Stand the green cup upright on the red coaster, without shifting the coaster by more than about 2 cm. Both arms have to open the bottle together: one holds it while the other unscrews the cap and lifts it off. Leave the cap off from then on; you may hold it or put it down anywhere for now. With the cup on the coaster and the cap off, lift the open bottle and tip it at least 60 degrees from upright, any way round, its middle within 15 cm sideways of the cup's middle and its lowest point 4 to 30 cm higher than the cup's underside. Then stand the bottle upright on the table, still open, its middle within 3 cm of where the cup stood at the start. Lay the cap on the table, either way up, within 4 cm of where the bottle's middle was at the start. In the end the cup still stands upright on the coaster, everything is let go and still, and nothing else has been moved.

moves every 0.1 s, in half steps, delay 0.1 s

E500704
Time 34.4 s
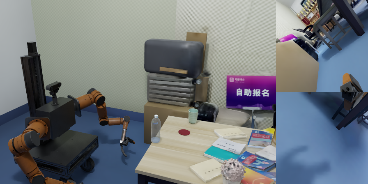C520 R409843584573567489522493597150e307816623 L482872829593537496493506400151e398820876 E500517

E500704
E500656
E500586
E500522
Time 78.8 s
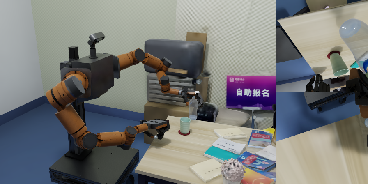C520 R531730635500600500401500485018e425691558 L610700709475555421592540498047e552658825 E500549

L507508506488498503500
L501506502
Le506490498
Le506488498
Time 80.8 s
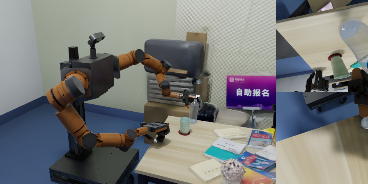C520 R531736635500600500401500485033e424692563 L612708710473552419590543497069e550661825 E500549

hold
R500496500500500500516 L496500501500500500527
R500494500500500500516 L493500503500500500527
R500498500500500500505 L494500502500500500507
hold
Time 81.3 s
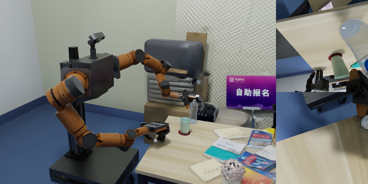C520 R531735635500600500401500485048e424692562 L611707710473552419590543497095e550661825 E500549

hold
hold
R500486500 L496496512500500500531
R500472500 L492494524500500500531
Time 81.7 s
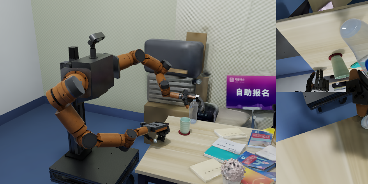C520 R531734635499600501401499485048e425692560 L610707711472552419590543497118e551659827 E500549

R498452494497498499512 L506480554500500500511
R494436490497498499512 L519464581
R488430475499500498520 L519470570
R481426462499500498516 L514478551
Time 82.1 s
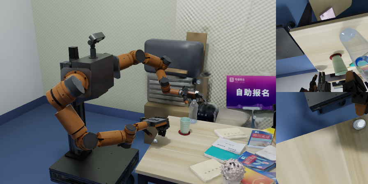C520 R529721632499600501401499485073e427687549 L613701725473551419590543497129e552651835 E500549

R485442467497500499512 L505490524
R491460476497500499508 L501500504
R495480487 Le506488493
R500496496 Le507488495
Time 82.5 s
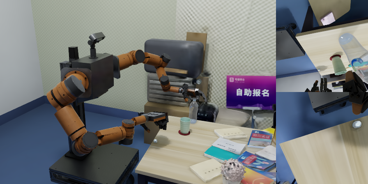C520 R527712628500600500401500484086e430680538 L613700729473552419590544498129e552647838 E500549

hold
hold
hold
hold
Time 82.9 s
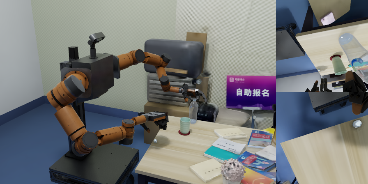C520 R527712628500600500401500484086e430680537 L613700729473552419590543497129e553647838 E500549

hold
hold
hold
hold
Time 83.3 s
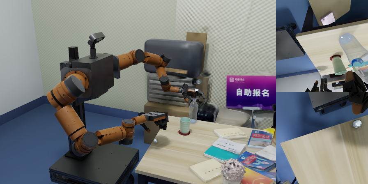C520 R527712628500600500401500484086e430680537 L613700729473552419590543497129e553646838 E500549

hold
hold
hold
hold
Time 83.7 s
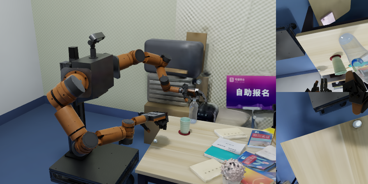C520 R527712628500600500401500484086e430680537 L613700729473552419590543497129e553646838 E500549

hold
hold
hold
hold
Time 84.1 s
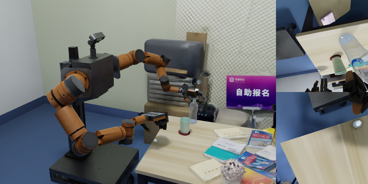C520 R527712628500600500401500484086e430680537 L613700729473552419590543497129e553646838 E500549

hold
hold
hold
hold
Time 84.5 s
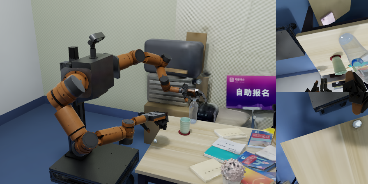C520 R527712628500600500401500484086e430680537 L613700729473552419590543497129e553646838 E500549

done
